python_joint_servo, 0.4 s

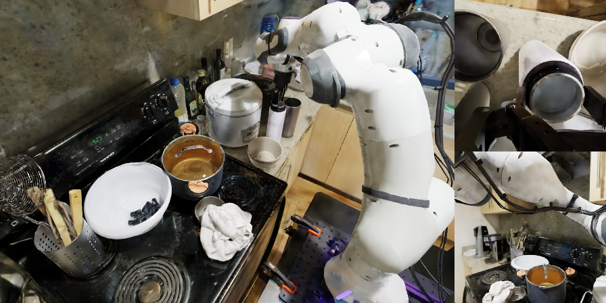R joints -22 34 -29 -91 19 116 -65, 476 -477 164, -4 1 -100, -13 99 2, 60. Camera 158 415 806, 38 -59 -71, -84 -55 0
arm.servo_j([-0.377, 0.593, -0.509, -1.585, 0.324, 2.028, -1.135])
arm.gripper.move(0.060)

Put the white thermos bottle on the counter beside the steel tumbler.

arm.servo_j([-0.380, 0.579, -0.495, -1.636, 0.343, 2.093, -1.169])
arm.gripper.move(0.020)
